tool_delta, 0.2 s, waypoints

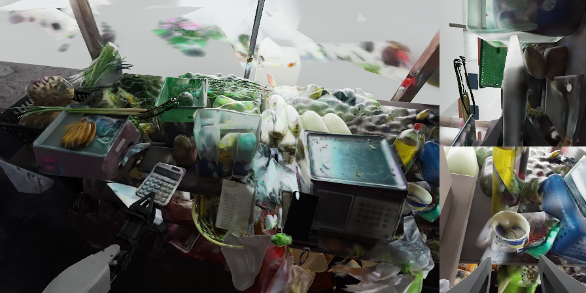R 642 537 275, 26 45 85, 96 -19 -19, 44. L -225 658 386, 33 -5 94, 1 100 5, 16. Base. Head 10 47. Camera 685, 0 73 69, 100 -1 0

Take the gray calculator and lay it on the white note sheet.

R498494483501503494499 L503499498498501500485
